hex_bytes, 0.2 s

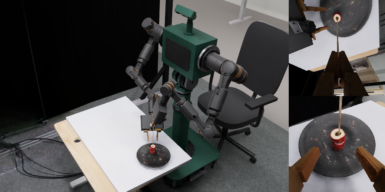R 51 1265 1378, 3 61 -79, -100 0 -4, 48. L 51 1104 1329, -32 95 0, 3 1 -100, 1. Camera 1343, 0 56 83, 100 0 0

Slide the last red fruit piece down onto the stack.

800800800800800800554804802804800800800FFF
